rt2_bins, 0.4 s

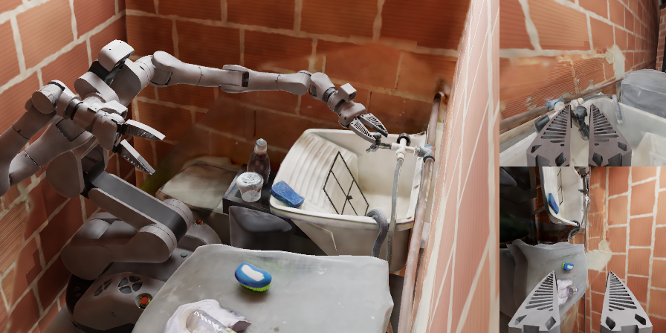R 328 -344 292, 94 -2 -35, 35 -3 94, 119. L 865 200 150, 78 -61 -16, -63 -76 -16, 44. Camera 983 -1406 1088, -28 78 -56, 94 34 0

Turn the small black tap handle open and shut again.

0 128 128 128 128 128 128 2 128 128 128 128 128 128 183
